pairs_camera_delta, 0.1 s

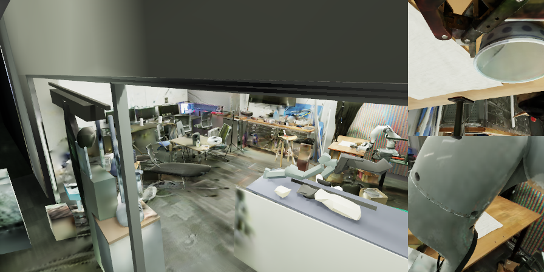R 2981 201 4199, -22 -14 97, -97 12 -20, 68. Camera 1471, 0 -96 -29

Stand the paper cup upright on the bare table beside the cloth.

position x=+0 y=-1 z=+2 rotation rx=-0.2 ry=+0.1 rz=-0.1 grip=-1
